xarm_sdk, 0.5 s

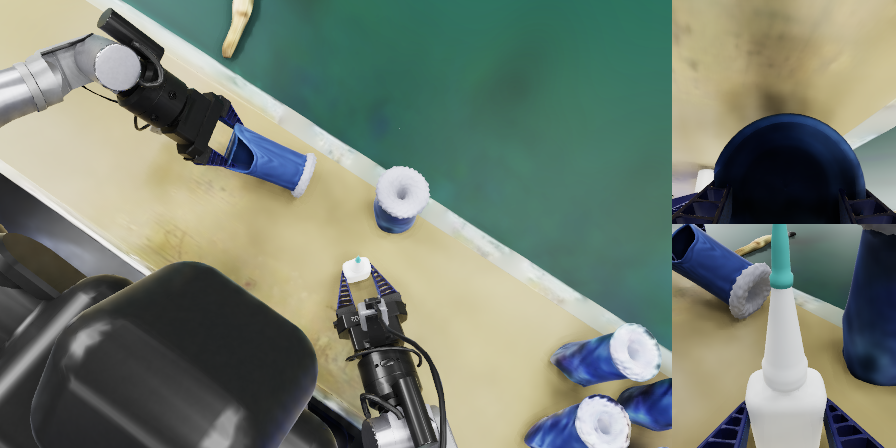R 293 -43 54, 62 74 -26, 77 -64 0, 48. L 355 261 70, 16 -55 -82, 96 28 0, 60. Camera 149 -102 1029, 19 14 -97, 56 -83 -1
right.set_servo_cartesian([293.0, -43.3, 54.5, -178.9, -74.9, 49.0])
right.set_gripper_position(392)
left.set_servo_cartesian([355.4, 261.5, 69.9, -179.9, 35.3, 106.3])
left.set_gripper_position(496)

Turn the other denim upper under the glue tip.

right.set_servo_cartesian([293.5, -43.3, 50.3, -179.4, -74.9, 49.5])
right.set_gripper_position(29)
left.set_servo_cartesian([347.7, 280.2, 23.8, -179.2, 34.7, 107.3])
left.set_gripper_position(158)
